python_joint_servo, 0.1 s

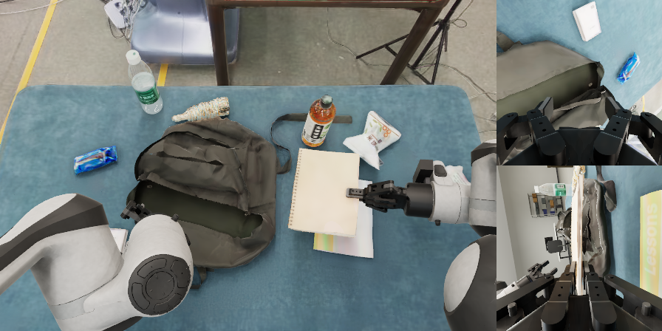R joints -8 29 -26 -125 72 84 -108, 472 -286 147, 19 95 -26, -13 -23 -96, 9. L joints -25 -21 6 -161 57 149 101, 407 155 199, 44 28 -86, 44 77 47, 68. Camera 243 -37 876, 39 0 -92, -1 -100 0
right.servo_j([-0.132, 0.509, -0.458, -2.189, 1.250, 1.464, -1.888])
right.gripper.move(0.009)
left.servo_j([-0.430, -0.362, 0.107, -2.817, 0.999, 2.598, 1.771])
left.gripper.move(0.068)

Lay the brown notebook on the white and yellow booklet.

right.servo_j([-0.196, 0.608, -0.460, -2.100, 1.197, 1.412, -1.978])
right.gripper.move(0.000)
left.servo_j([-0.418, -0.307, 0.183, -2.815, 0.920, 2.637, 1.841])
